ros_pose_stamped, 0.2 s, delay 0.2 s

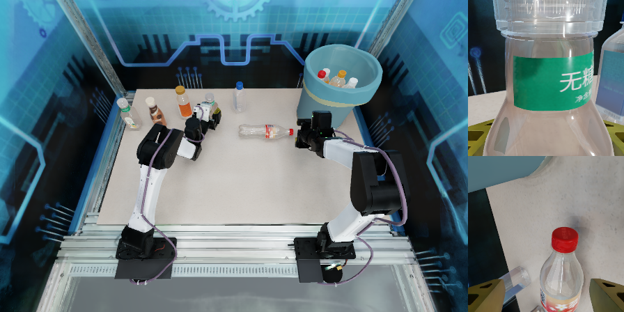R 443 -260 95, 73 15 -66, -67 2 -74, 58. L 584 108 75, 95 -32 0, -32 -95 -1, 56. Camera -116 0 852, 50 0 -86, 0 -100 -1
right_pose: {position: {x: 0.4426, y: -0.2598, z: 0.0955}, orientation: {x: -0.660, y: 0.629, z: -0.232, w: 0.338}}
right_gripper: {position: 0.0578}
left_pose: {position: {x: 0.5837, y: 0.1081, z: 0.0753}, orientation: {x: 0.698, y: -0.116, z: 0.698, w: 0.111}}
left_gripper: {position: 0.0559}

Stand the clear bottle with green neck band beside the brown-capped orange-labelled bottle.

right_pose: {position: {x: 0.4850, y: -0.2537, z: 0.0439}, orientation: {x: -0.672, y: 0.642, z: -0.204, w: 0.307}}
right_gripper: {position: 0.0584}
left_pose: {position: {x: 0.5837, y: 0.1081, z: 0.0754}, orientation: {x: 0.697, y: -0.116, z: 0.698, w: 0.111}}
left_gripper: {position: 0.0150}
